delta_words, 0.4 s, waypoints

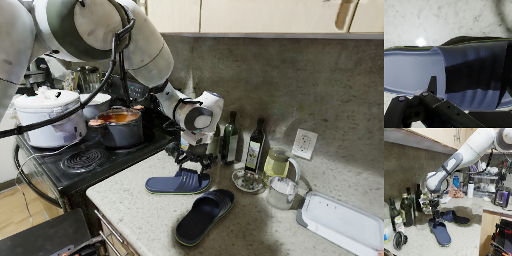R 7 500 655, -22 97 -1, 97 22 6, 87. Camera 559, 1 41 91, 100 -3 0

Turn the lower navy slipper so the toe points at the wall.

R right 0 tipaway 0 close 40
